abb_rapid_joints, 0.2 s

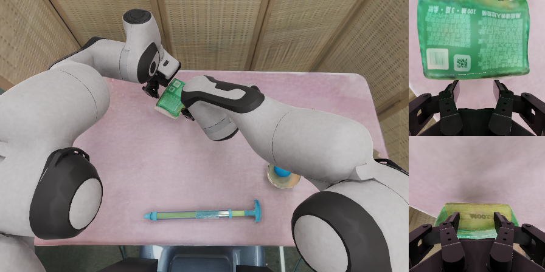R joints -8 40 36 -109 55 169 34, 649 66 96, 30 61 -73, -89 45 0, 50. L joints -1 40 -7 -87 6 126 62, 703 176 103, -1 0 -100, -90 44 1, 50. Camera 240 -21 856, 35 2 -94, 7 -100 0
T_ROB_R: MoveAbsJ [-7.9,40.4,35.7,-108.8,54.9,169.4,34.4], vmax, fine, tool0;
T_ROB_R: g_MoveTo 50.4;
T_ROB_L: MoveAbsJ [-1.1,39.7,-6.8,-87.4,5.5,126.4,62.1], vmax, fine, tool0;
T_ROB_L: g_MoveTo 50.2;

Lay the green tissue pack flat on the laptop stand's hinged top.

T_ROB_R: MoveAbsJ [-8.0,40.4,35.7,-108.8,54.8,169.2,34.5], vmax, fine, tool0;
T_ROB_L: MoveAbsJ [-1.3,39.5,-6.9,-87.8,5.3,126.6,62.0], vmax, fine, tool0;
T_ROB_L: g_MoveTo 49.9;
